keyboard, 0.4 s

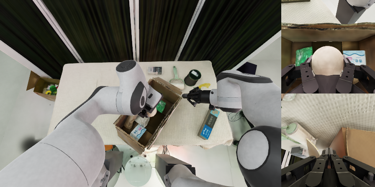R 276 762 272, -69 67 27, -37 0 -93, 1. L 46 658 156, 29 93 -23, -61 -1 -80, 55. Camera 864, -1 93 36, 100 1 0

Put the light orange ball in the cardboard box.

R> x1 L> d15 f50 s6 x15
